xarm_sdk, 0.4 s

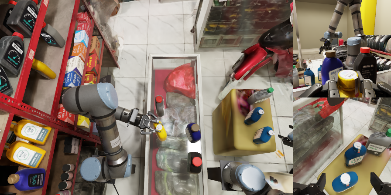R 256 -672 54, 49 41 -77, 64 -77 -1, 88. L 228 41 193, -30 -95 -7, -95 30 0, 39. Camera 20 2 1246, 34 11 -93, 5 -99 -10
right.set_servo_cartesian([256.1, -672.3, 53.6, -179.6, -39.9, 39.1])
right.set_gripper_position(850)
left.set_servo_cartesian([228.5, 41.5, 192.7, 179.0, -86.1, -106.7])
left.set_gripper_position(374)

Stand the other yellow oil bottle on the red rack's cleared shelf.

right.set_servo_cartesian([256.1, -672.4, 53.4, -179.6, -39.9, 39.2])
right.set_gripper_position(849)
left.set_servo_cartesian([228.4, 41.5, 231.5, 180.0, -86.1, -107.7])
left.set_gripper_position(2)
